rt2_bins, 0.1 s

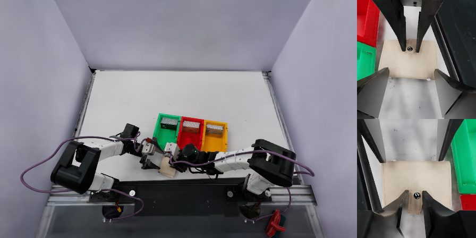R 134 41 43, 23 78 -58, 96 -28 0, 19. L 144 97 64, -21 -92 -32, -98 21 1, 69. Camera -169 17 957, 52 -1 -86, 0 -100 1

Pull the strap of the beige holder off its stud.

0 128 128 127 128 128 128 233 128 128 128 128 128 128 60
